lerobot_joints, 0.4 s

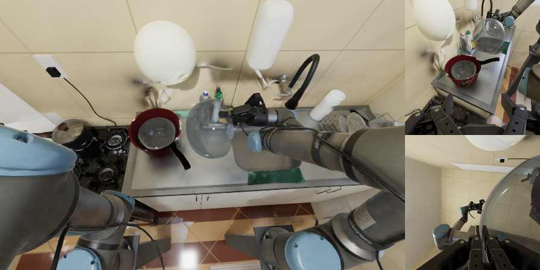R joints -80 -107 -128 -51 195 -26, 440 -105 390, -8 97 23, 14 24 -96, 6. L joints -13 -81 -103 -129 59 153, 320 482 424, 36 -71 -61, -90 -44 -2, 87. Camera 76 1 852, 52 -5 -85, -6 -100 3
{"right_j1.pos": -80.1, "right_j2.pos": -107.3, "right_j3.pos": -127.5, "right_j4.pos": -50.7, "right_j5.pos": 194.6, "right_j6.pos": -25.9, "right_grip.pos": 7, "left_j1.pos": -13.5, "left_j2.pos": -80.9, "left_j3.pos": -103.1, "left_j4.pos": -128.6, "left_j5.pos": 58.9, "left_j6.pos": 152.9, "left_grip.pos": 100}

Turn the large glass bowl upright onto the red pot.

{"right_j1.pos": -70.5, "right_j2.pos": -97.3, "right_j3.pos": -117.3, "right_j4.pos": -62.7, "right_j5.pos": 170.3, "right_j6.pos": -20.9, "right_grip.pos": 0, "left_j1.pos": -13.5, "left_j2.pos": -80.9, "left_j3.pos": -103.1, "left_j4.pos": -128.6, "left_j5.pos": 58.9, "left_j6.pos": 152.9, "left_grip.pos": 100}
